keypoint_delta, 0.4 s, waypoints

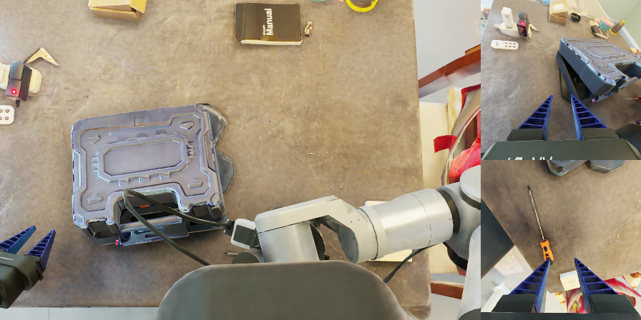R 110 933 11, 10 99 7, 24 -10 97, 51. L -344 904 26, 32 63 71, 94 -30 -17, 40. Camera 1007, 0 99 17, 100 0 0

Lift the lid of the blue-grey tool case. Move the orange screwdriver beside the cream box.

R489506488527493489515501483 L502514496498501498508502496
